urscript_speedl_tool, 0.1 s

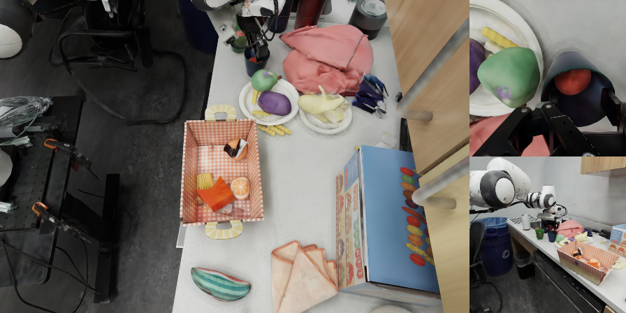R 77 662 686, 18 98 8, -39 -1 92, 51. Camera 749, 2 89 46, 100 -2 0

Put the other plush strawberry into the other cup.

speedl(in_tool([-0.015, 0.000, -0.158, 0.00, 0.00, 0.00]), a=5)
rq_move(97)
